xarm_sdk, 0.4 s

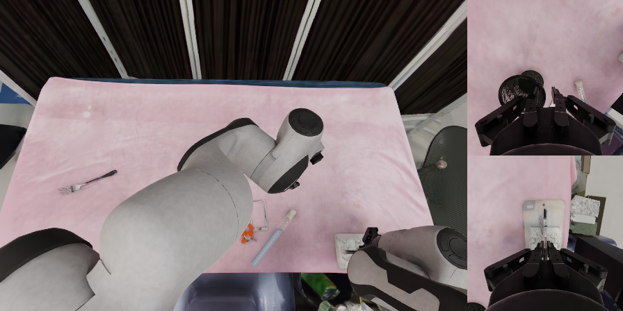R 332 -389 39, 0 0 -100, -100 -7 0, 8. L 533 -129 82, -2 -1 -100, -83 -55 3, 30. Camera 290 2 829, 38 1 -93, 7 -100 1
right.set_servo_cartesian([332.4, -388.6, 39.3, 180.0, 0.1, -85.9])
right.set_gripper_position(82)
left.set_servo_cartesian([533.1, -128.8, 81.7, 178.6, 0.0, -56.5])
left.set_gripper_position(303)

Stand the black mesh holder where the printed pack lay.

right.set_servo_cartesian([337.2, -390.2, 31.6, 179.8, 0.1, -85.9])
right.set_gripper_position(302)
left.set_servo_cartesian([535.8, -128.7, 82.8, 179.8, -0.2, -56.6])
left.set_gripper_position(3)
